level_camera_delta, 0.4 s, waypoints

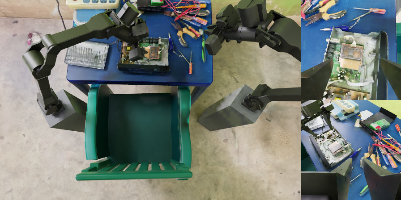R 211 618 408, -58 66 49, 64 -1 77, 17. L -32 764 431, 58 81 9, 12 3 -99, 72. Camera 897, -1 98 22, 100 1 0

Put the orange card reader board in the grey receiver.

R500500500500500500501 L459441476502483494501
